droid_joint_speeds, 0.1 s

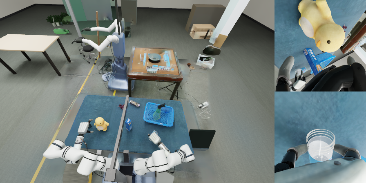R joints 16 -85 -8 -79 -107 78 -44, 287 -239 68, 36 9 -93, 62 72 31, 51, tips 0 90 128, -13 130 155, -14 80 84, -31 80 76, -48 86 70. L joints -17 -66 15 -102 75 102 10, 334 377 220, 47 -58 -66, 86 15 49, 100, tips 20 64 143, 30 157 144, 27 79 93, 41 82 81, 57 89 63. Camera -101 -62 1304, 64 0 -77, 2 -100 2

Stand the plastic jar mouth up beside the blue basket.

[0.11, -0.07, 0.24, -0.35, 0.49, -0.15, 0.69, 0.97, 0.000, 0.000, 0.000, 0.000, 0.000, 0.000, 0.000, 0.000, 0.000, 0.000, 0.000, 0.000, 0.000, 0.000, 0.000, 0.00, 0.00, 0.00, 0.00, 0.00, 0.00, 0.00, 0.00, 0.000, 0.000, 0.000, 0.000, 0.000, 0.000, 0.000, 0.000, 0.000, 0.000, 0.000, 0.000, 0.000, 0.000, 0.000]
